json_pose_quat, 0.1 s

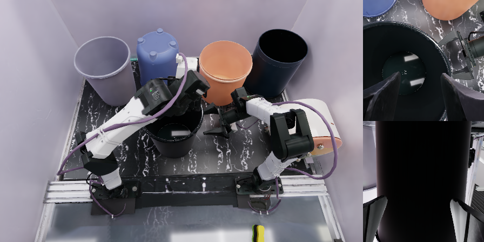R 249 -84 135, -13 85 -51, -99 -16 -1, 88. L 239 -2 344, 75 -20 -63, -21 -98 7, 55. Camera -160 20 937, 47 0 -88, -2 -100 -1
{"right": {"position": [0.249, -0.084, 0.135], "rotation": [0.324, -0.663, 0.563, 0.373], "gripper": 0.088}, "left": {"position": [0.239, -0.002, 0.344], "rotation": [0.075, 0.900, -0.079, 0.423], "gripper": 0.055}}

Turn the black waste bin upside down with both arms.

{"right": {"position": [0.245, -0.064, 0.121], "rotation": [0.313, -0.668, 0.559, 0.379], "gripper": 0.087}, "left": {"position": [0.247, 0.034, 0.345], "rotation": [0.117, 0.924, -0.020, 0.364], "gripper": 0.056}}
